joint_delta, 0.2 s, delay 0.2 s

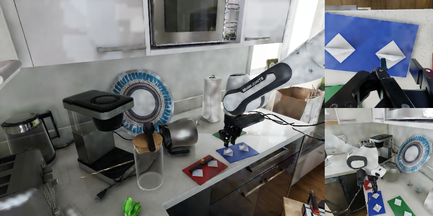R joints -34 -4 0 -137 0 134 -4, 406 -275 65, 0 -1 -100, 51 86 -1, 41. Camera 281 533 576, 49 -78 -38, -85 -52 -3

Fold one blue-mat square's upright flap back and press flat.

R495498496489508502551499
